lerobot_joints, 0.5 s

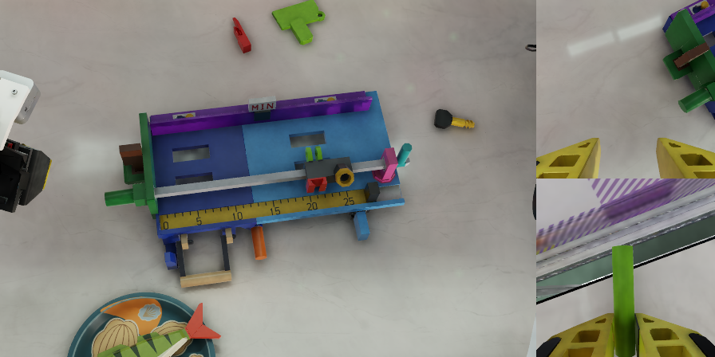R joints -12 156 151 -83 32 97, 489 -507 48, -8 -53 -85, -94 31 -11, 11. L joints -7 76 66 -50 7 11, 326 245 180, 47 -17 -86, -34 -94 0, 35. Camera 3 2 859, 40 -5 -91, -3 -100 4
{"right_j1.pos": -12.2, "right_j2.pos": 155.6, "right_j3.pos": 151.4, "right_j4.pos": -82.6, "right_j5.pos": 32.3, "right_j6.pos": 96.9, "right_grip.pos": 12, "left_j1.pos": -7.1, "left_j2.pos": 76.1, "left_j3.pos": 66.0, "left_j4.pos": -49.8, "left_j5.pos": 6.7, "left_j6.pos": 10.9, "left_grip.pos": 38}

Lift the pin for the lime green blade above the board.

{"right_j1.pos": -12.2, "right_j2.pos": 155.1, "right_j3.pos": 151.1, "right_j4.pos": -83.6, "right_j5.pos": 32.2, "right_j6.pos": 96.8, "right_grip.pos": 0, "left_j1.pos": -7.1, "left_j2.pos": 76.1, "left_j3.pos": 66.0, "left_j4.pos": -49.8, "left_j5.pos": 6.7, "left_j6.pos": 10.9, "left_grip.pos": 39}
